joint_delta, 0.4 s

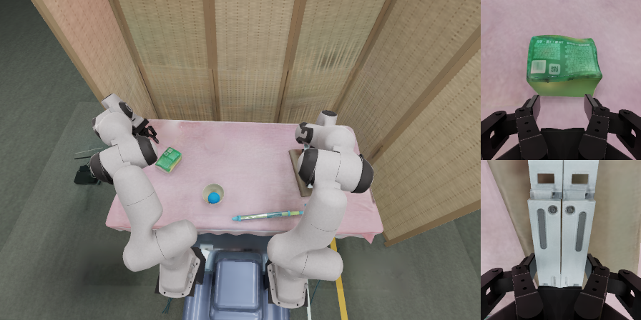R joints -12 27 0 -112 -2 125 -58, 542 -378 90, -24 2 -97, 3 -100 -3, 57. L joints 30 45 0 -79 -17 96 106, 565 505 117, -22 -47 -85, -91 42 0, 55. Camera -171 -36 1248, 52 4 -85, 8 -100 1

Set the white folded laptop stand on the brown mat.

R459548501589434445402460
